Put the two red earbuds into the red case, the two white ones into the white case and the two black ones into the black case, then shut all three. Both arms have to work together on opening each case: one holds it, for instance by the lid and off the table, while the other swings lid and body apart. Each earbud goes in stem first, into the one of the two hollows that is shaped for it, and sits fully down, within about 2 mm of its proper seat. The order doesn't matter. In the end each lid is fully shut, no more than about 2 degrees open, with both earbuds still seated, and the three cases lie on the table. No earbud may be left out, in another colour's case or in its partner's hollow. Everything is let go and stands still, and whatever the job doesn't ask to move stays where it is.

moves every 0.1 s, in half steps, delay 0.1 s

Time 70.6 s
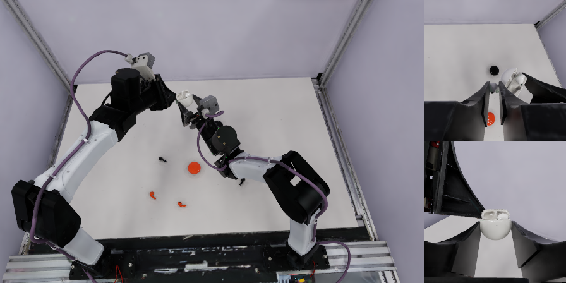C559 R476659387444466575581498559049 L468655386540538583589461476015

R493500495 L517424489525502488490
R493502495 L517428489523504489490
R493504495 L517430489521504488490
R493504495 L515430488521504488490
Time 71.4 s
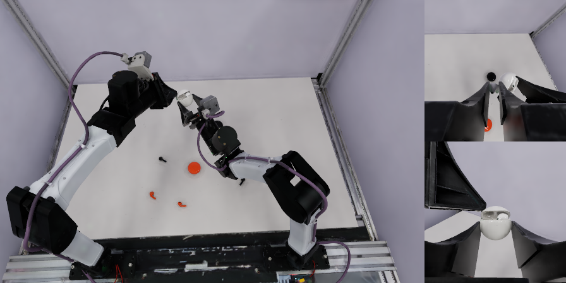C559 R476658386444465575580498560049 L469648385539530587588460474015

R494506498 L511484498506506496490
R497506501 L506504500
R505500504 L497520503494500504490
R512496508 L490524505492498506490
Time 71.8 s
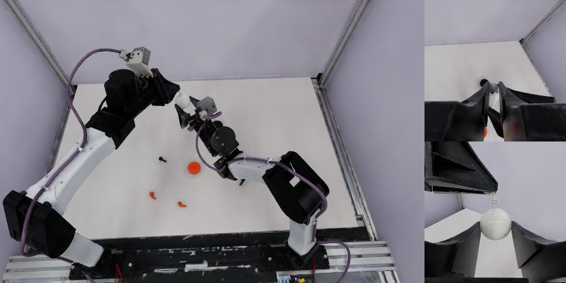C559 R473660385441467573578497562049 L472642384543522587585458468014

R512494508501506503490 L488526504492496506490
R512494508501506503490 L490524505492496506490
R512494508 L492524504492498506490
R511494506 L495522502492498504490
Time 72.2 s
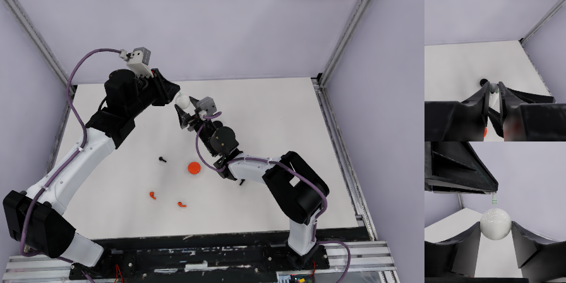C559 R473660385440468573578497562049 L472642383544522587585458468014

R509494505 L494518504495498502490
R507494505 L496512505
R506494502 L495508507
R504494501 L496506505
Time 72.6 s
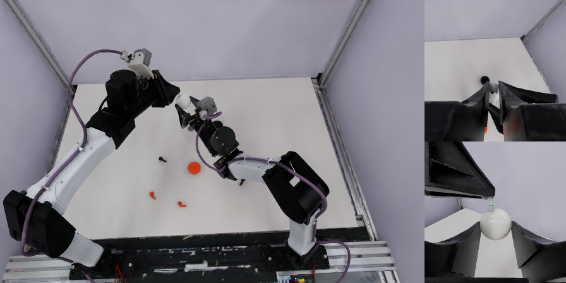C559 R474660385441468574579497561049 L472644383543525587585458469014

R502494501 L496504505
R502494501 L496502505
R501494498 L497502503
R500494500 L497502503
R501494498 L500494500499506502490
R501494498 L503484497499512504490
R501492498 L512482489499520508490
R501492498 L522478480499528510490
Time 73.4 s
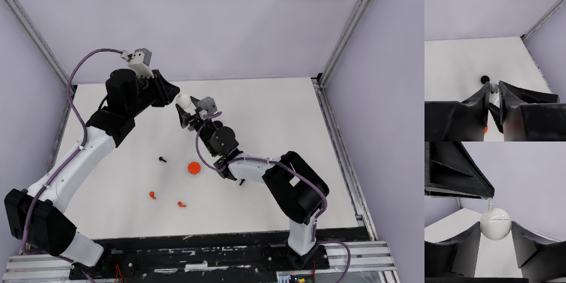C559 R474660386442468575579497561049 L471644384544526586585458469014

R500494500 L534490469499536510490
L542498466499540510490
L536502470499534508490
L531502473501526504490
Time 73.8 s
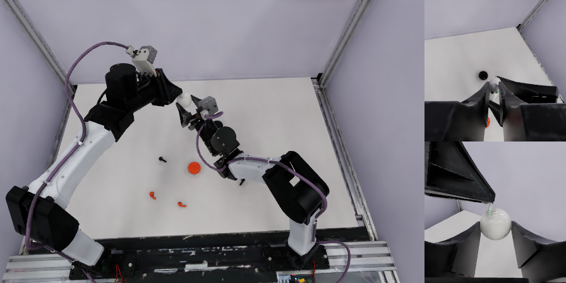C559 R475659386443466574580498560049 L474645382553530579583461459014

R498504499 L526494475504518501490
L525494477504514499490
L526498475504512499490
L525500477503512499490
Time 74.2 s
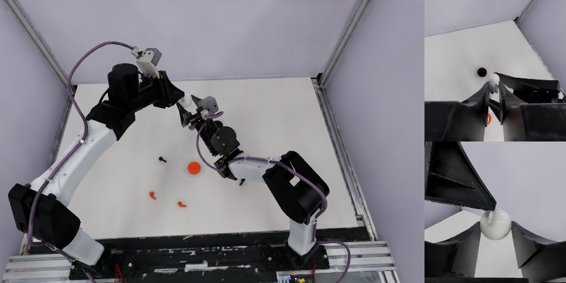C559 R475659386443466575580497560049 L475646381556532577582463456014

L523506476503510499490
L524508472503510499490
L524508472503510499490
R497496497 L522502472501510498490
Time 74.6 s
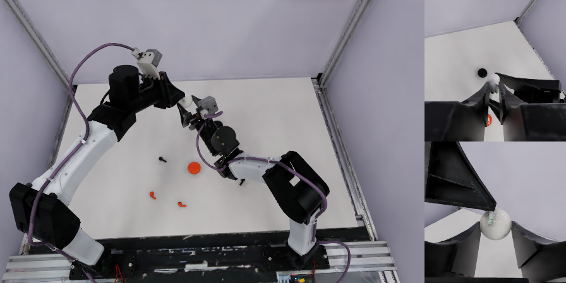C559 R475660386443468576580497559049 L475648382556531577581463455014

R497490497 L523498470500510500490
R498488495 L523496470500510500490
R498488495 L523496470500510500490
R498490495 L523496470500510500490
R498490495 L521496471500510500490
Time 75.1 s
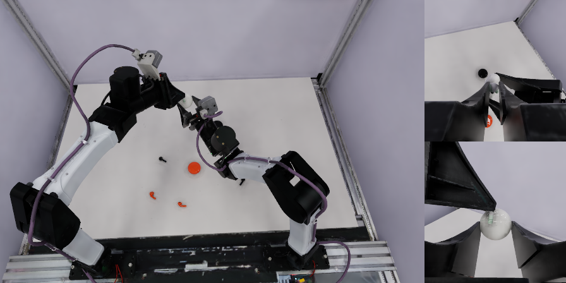C559 R475661387443469576581497559049 L475648382556530577581463455014

R498490495 L520498473498510499490
R497490497 L515500482498508499490
L496498499
R497508501 L487490508
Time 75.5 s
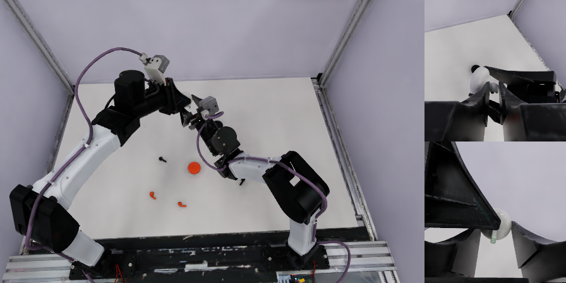C559 R475658386443465574580497560049 L480649377561532573579463451014

R499508502 L487490508
R499508502 L492490506
R499506502 L492490506
R499506502 L492490506
R499506502 L492490506
R499506502 L494490504
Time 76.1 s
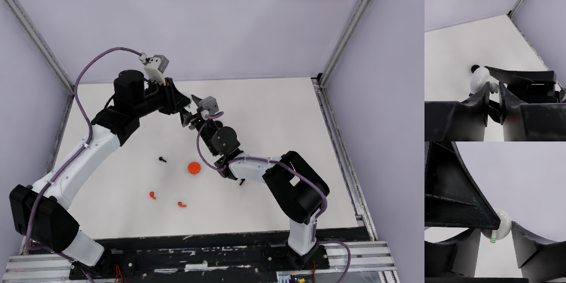C559 R475658386443465574580497560049 L480649377561531573578462451014

R499506502 L497492503
R499506502 L499492502
L499492502
L501494503
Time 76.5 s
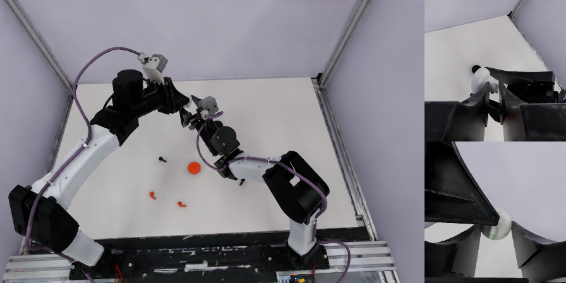C559 R475659386442466575580497560049 L479649377561531573579463451014

L501496504
L501496504
L499496504
L501496503
L499496504
L497492508
L495486513505500498490
L493492519
L490498524
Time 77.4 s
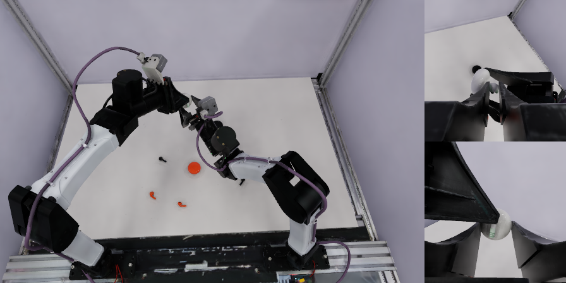C559 R475660386442467575580497560049 L478648378560531574579463451014

L491506525
L493514525
L494518523497504497490
L497522522489504494490
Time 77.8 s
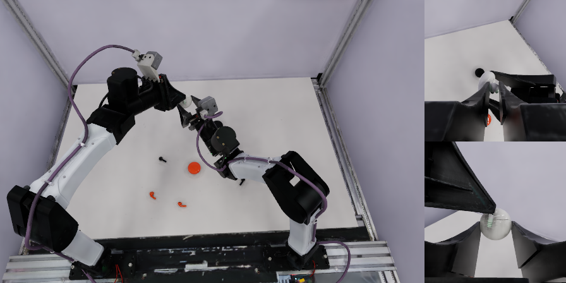C559 R475660386442467575580497560049 L476647380560528575579463451014

L500524519479504488490
L505518517471506481490
L504514514458506475490
L501518511449506470490
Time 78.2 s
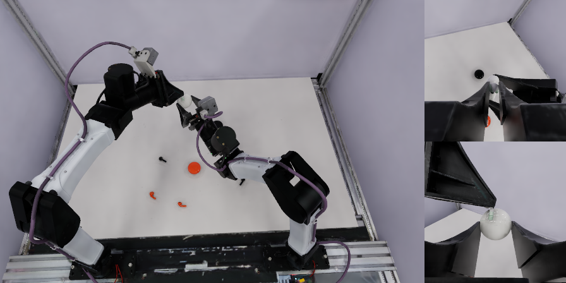C559 R475660386442467575580497560049 L474646383562528574577457452014

L503524510442506467490
L504530506438508466490
L506534506436508465490
L504536506436510465490
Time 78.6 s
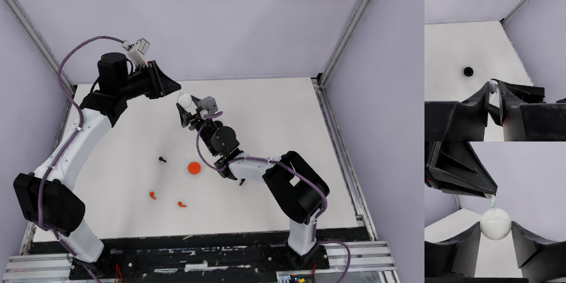C559 R475660386442467575580497560049 L472644387566531568569439461014

L502536507434510464490
L499534508435510463490
L499532508438508466490
L499532504442508467490
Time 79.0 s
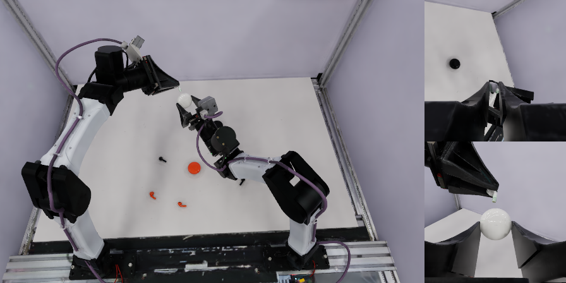C559 R475660386442467575580497560049 L469644392572535560557422476014

L502518501460508480490
L501506498476508490490
L505496491498500506490
L506496487511492517490
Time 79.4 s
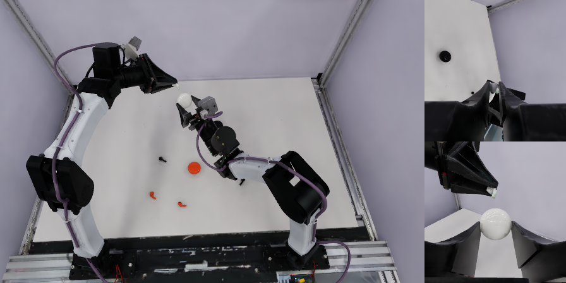C559 R475660386442467575580497560049 L467644394576536555550415486014

L503504484521482524490
L498498480530476529490
L503490478539474533490
L503482486546474533490
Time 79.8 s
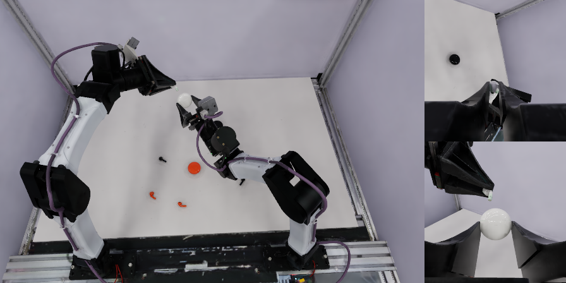C559 R475660386442467575580497560049 L467644391567538563560421484014

L500492494547472535490
L498502499545470535490
L497512501543470534490
L498512499544470532490
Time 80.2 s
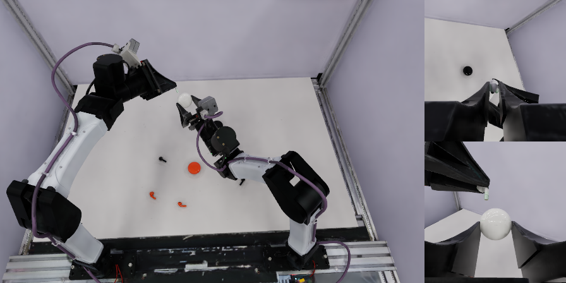C559 R475660386442467575580497560049 L468642386554533577573436476014

L497506503536474525490
L495498509526482517490
L494492513516488510490
L496498511509492505490
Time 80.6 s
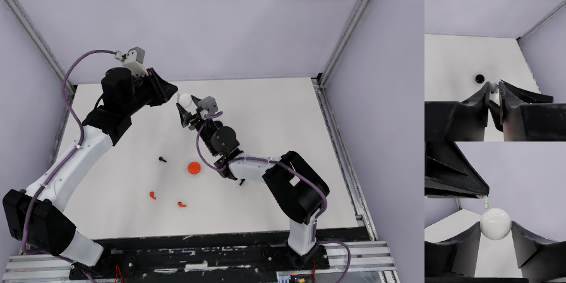C559 R475660386442467575580497560049 L469643385544526586582449474014

L501506504505496504490
L504508501
L504508499
L505508498
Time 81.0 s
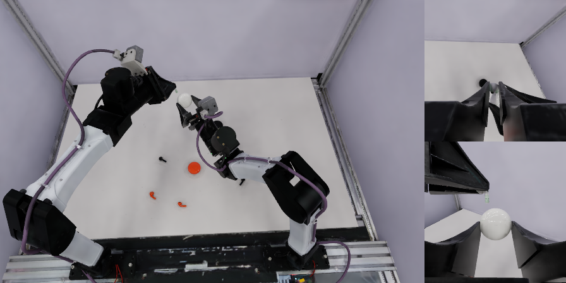C559 R475660386442467575580497560049 L468643386541524588584451475014

L505504498
L505502498
L503504499
hold
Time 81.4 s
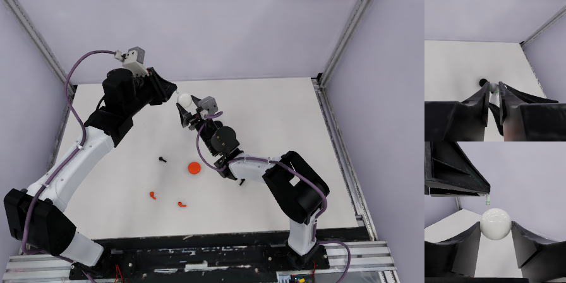C559 R475660386442467575580497560049 L469643386541524588584452474014

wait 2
L492486506
L485472514498498499490
R488502487498502499490 L476474502498504499490
R477506475496506499490 L470480488497510501490
R458510456494510498490 L457502466492520504490
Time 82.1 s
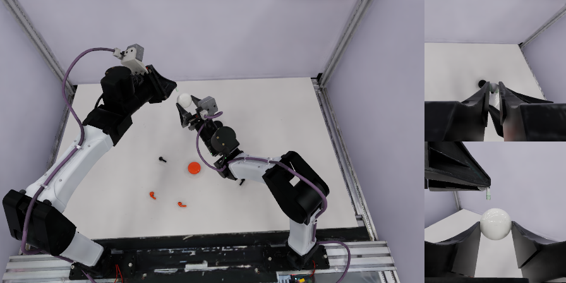C559 R474660385442467575580497560049 L468641386541523588583452473014

R449514444492516497490 L450512442489528507490
R462514457493518495490 L460514439489528507490
R467518461493522495490 L463518430489532507490
R468526464492526493490 L465526429487536506490
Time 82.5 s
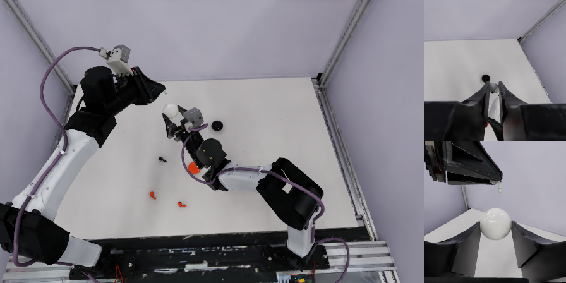C559 R464659375444467576580501560049 L460639381547523585582453467014

R463534460491528490490 L459538422483538507490
R451544451488526487490 L454538418483540507490
R449556453486526487490 L458536413483542507490
R453564458484528484490 L461534410483544505490
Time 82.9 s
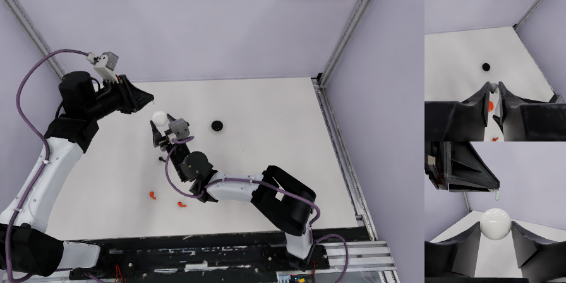C559 R456657365451467581584504553049 L452640372557527578579455458014

R453566458485528482490 L462536408483546505490
R452566456485530482490 L461538404482546504490
R456564462488526481490 L468538410482544502490
R457564460488526481490 L468532409481542500490
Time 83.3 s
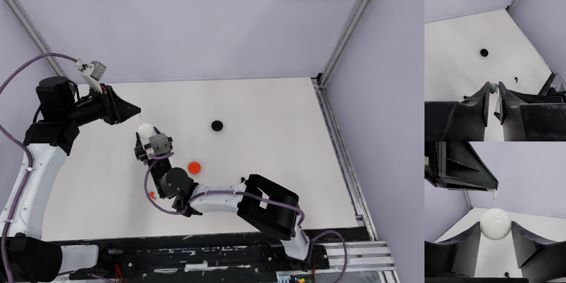C559 R447659356458471586589508546049 L444643362567531567573457447014

R458564458488526479490 L467522406484544499490
R467558467488522481490 L474510417486538497490
R473554474490518480490 L482500430489534494490
R491552490492514480490 L507514437488526492490
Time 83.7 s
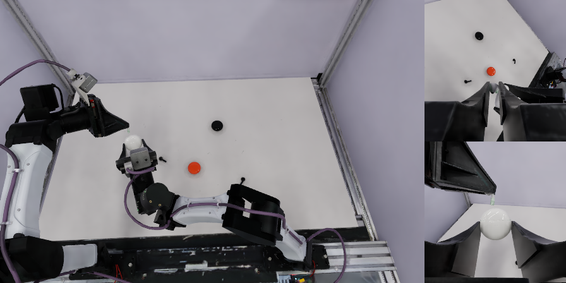C559 R440662348465475590592510538049 L437645352574536556567459438014

R498550506495512479490 L521524440484520490490
R499552508497508478490 L524522449485514488490
R495550507497504478490 L526522450485510488490
R496544511498504480490 L525522452481508487490
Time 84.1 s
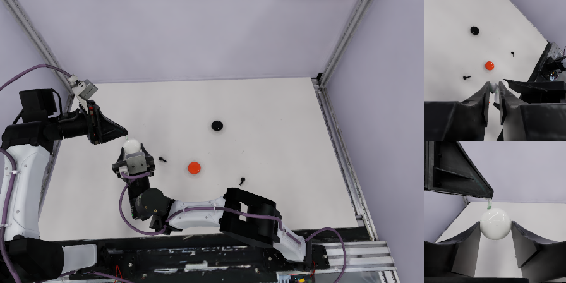C559 R440663345469477592594510534049 L437648348577537552564462433014

R495542515500502481490 L527526452479508486490
R494538513500500483490 L527528452476508485490
R494526511501500485490 L526530456474508484490
R495510507501498492490 L521524465477506486490
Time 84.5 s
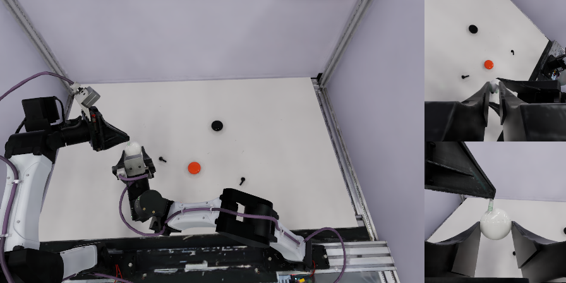C559 R440667346469480593595505532049 L439651344577536552563463432014

R494504498502498494490 L516520472481506487490
R494504494 L516516474483506488490
R494502494 L514508479488506487490
R496502494 L514502484489506488490
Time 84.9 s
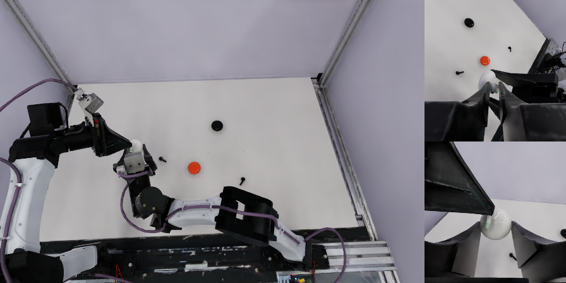C559 R440668348469480593595502532049 L439654342578538550563459434014

R496502494 L513498486489506488490
R498502495 L513496486489506488490
R498500495 L513498486489506488490
R498500495 L513498486489506488490
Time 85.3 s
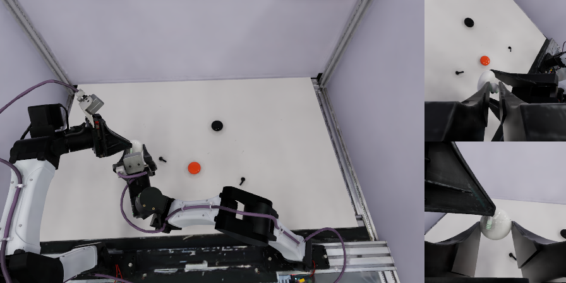C559 R440668348469480593595501532049 L440654342578537550562459434014

R499498496 L511498487489504490490
L508500490490504492490
L505502491493502495490
L502504494492502497490
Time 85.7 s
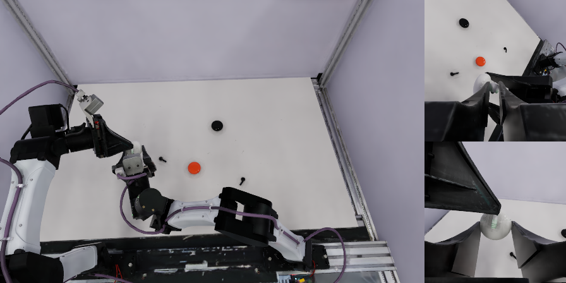C559 R439668347468480593594501533049 L441653341580535548560455433014

L501506496
L501506498
L499504502
hold
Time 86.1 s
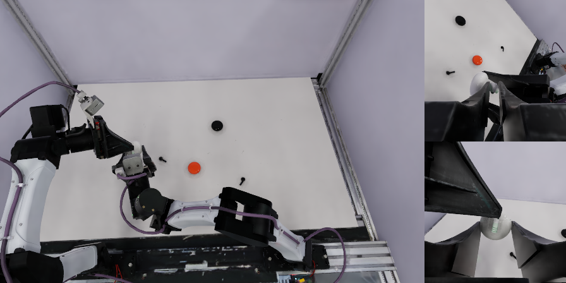C559 R439668347468480593594501533049 L441654340581536546558452434014

L499498504
L499496504
L497496503
L497496503
L499496504
L499496504
L499496504
L499496504
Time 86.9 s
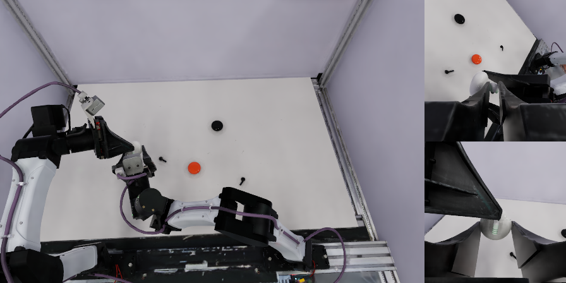C559 R439668347468480593594501533049 L441654340581536546558451435014

L499498504
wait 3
L496508505
L493514508
L491520514
L490526518
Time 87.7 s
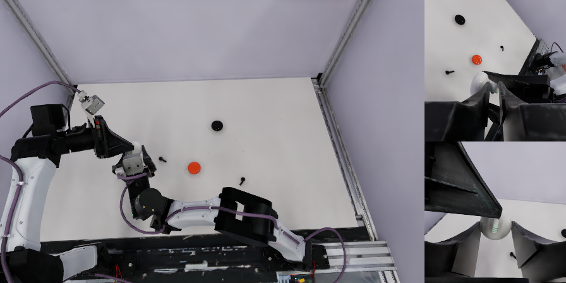C559 R439668347468480593594501533049 L441654340581536546558452435014

L490522516
L491522514
L491522514
L491522514
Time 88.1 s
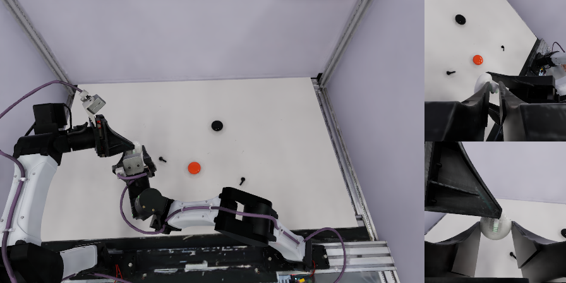C559 R440668347469480593595502532049 L441655342582536545558451434014

L488520515
L488520515
L486518516491496501490
R496498499 L485514520480496497490
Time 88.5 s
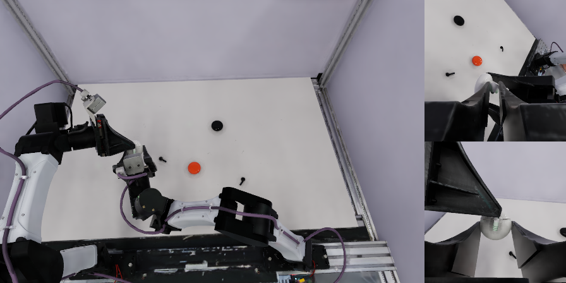C559 R440669347470480593595502531049 L441655342583535544556451434014

R496498499 L484512522470496496490
R495496496 L483512519462494493490
R495498496 L485516506468494495490
R495496496 L488514492475496498490
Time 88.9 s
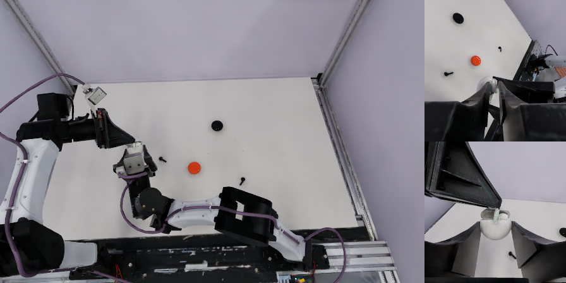C559 R440669348470480593595502531049 L440655347584537540555443439014

R495498496 L489510490485496499490
L487506494491496501490
L489506496494496500490
L488506498496496501490
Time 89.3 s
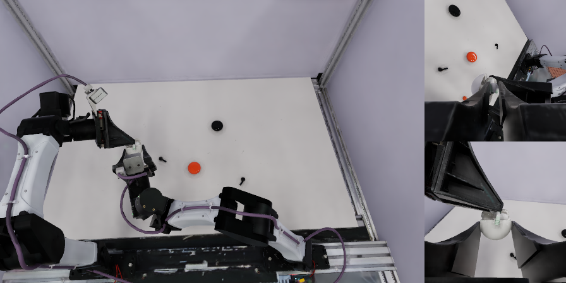C559 R440668347468479593594502533049 L440656347584539538554438443014

L490506499
L494506500
L497504501
L497504501
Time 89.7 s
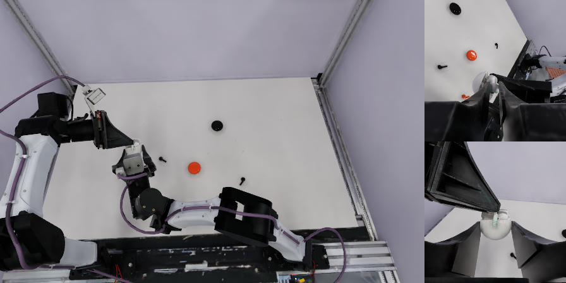C559 R439668347468479593594502533049 L439656346584539538555437445014

L497504501
L497504501
L499504502
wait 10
L498496499
L498488499
L494478504506500502490
L492468510511500504490
L483466518514482503490
L477468524515464501490
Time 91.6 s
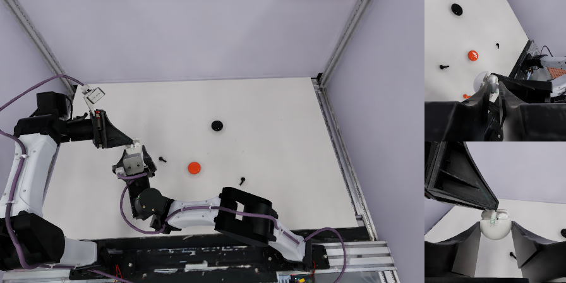C559 R440668347469480593595502532049 L438655347583540539556439444014

L474478521515448499490
L476476513517440495490
R501498503 L487468514515454493490
R502498505 L492466516511470493490
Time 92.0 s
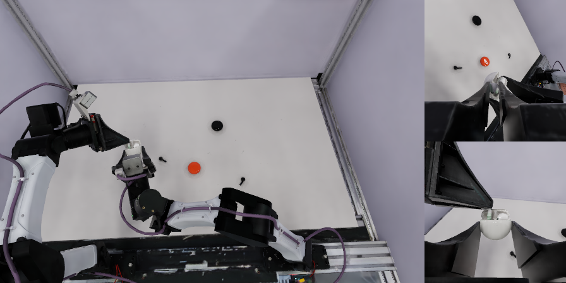C559 R439668347468480593595502533049 L435657348571539559569444454014

R502498505 L495470520505486493490
R502498505 L500482513500494494490
R502498505 L502486505498498493490
R502498505 L504486501500498494490
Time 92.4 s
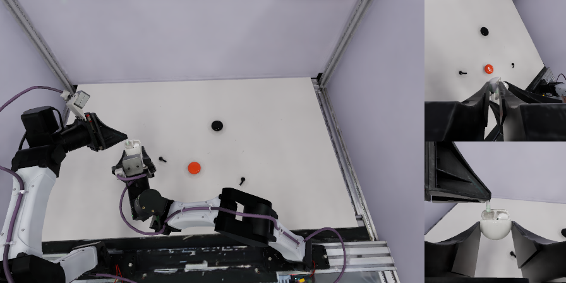C559 R439668347468480593595502533049 L434655350565536566572445459014

R502498505 L504486499
R501498504 L504488499
R501498503 L503492497
L504494495
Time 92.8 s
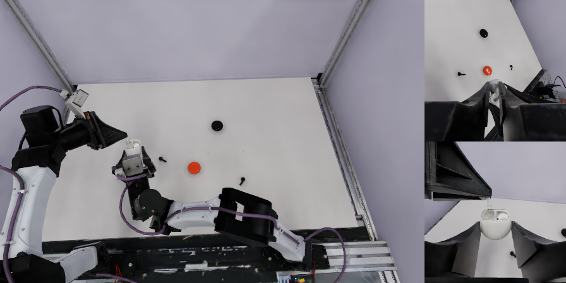C559 R439668347468480593595502533049 L434654350565535567572443460014

L504494495
L504496495
L504496495
L503496497
L503498497
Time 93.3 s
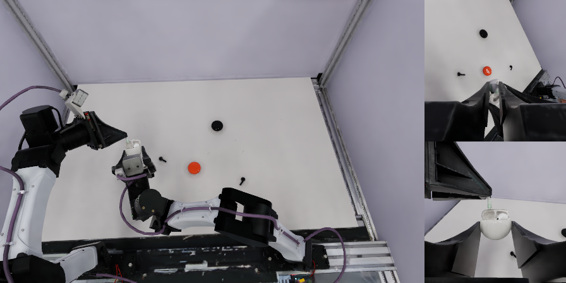C559 R439668347468480593595502533049 L434653350565535567572443460014

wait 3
L503502492496504499490
L504502489492504497490
L505506485492504497490
L506510483492504497490
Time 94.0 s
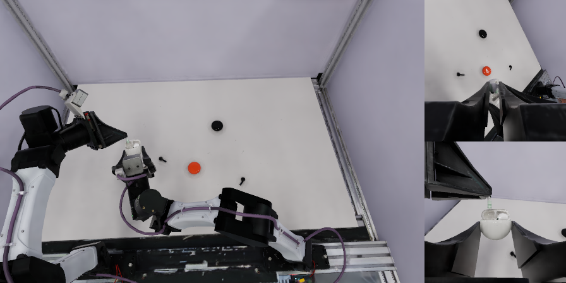C559 R439668347468480593595502533049 L434653350566535567571443460014

L506512483494504500490
L506516483494504500490
L505520480494502500490
L505526480492502499490
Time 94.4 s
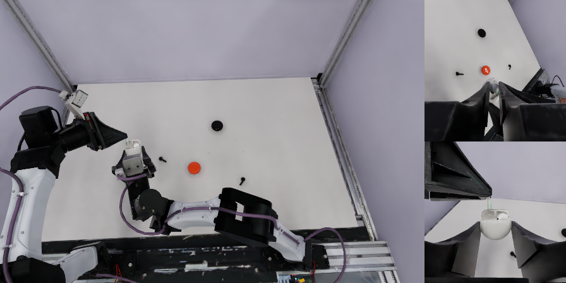C559 R439668347468480593595502533049 L434653349566535567571442460014

L505528480492502499490
L505526485494502498490
L504522489
L503516492
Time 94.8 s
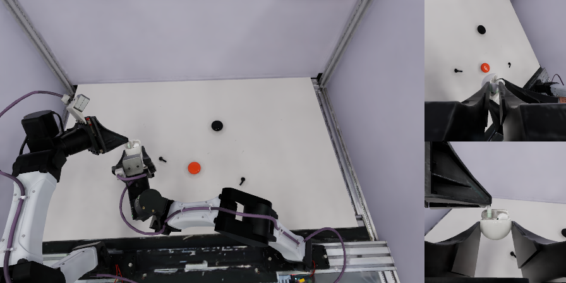C559 R439668347468480593595502533049 L435656347566536566571441461014

L501506496
L501504498
L501504498
L501504498
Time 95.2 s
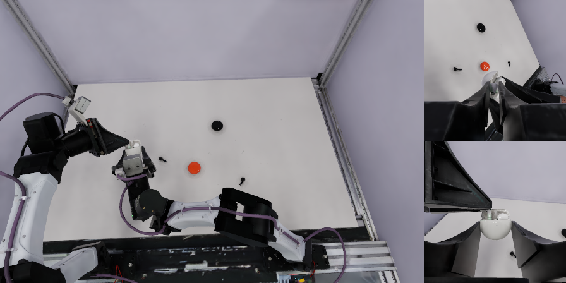C559 R439668347468480593594502533049 L435657346567536565570441461014

L501504498
hold
hold
hold
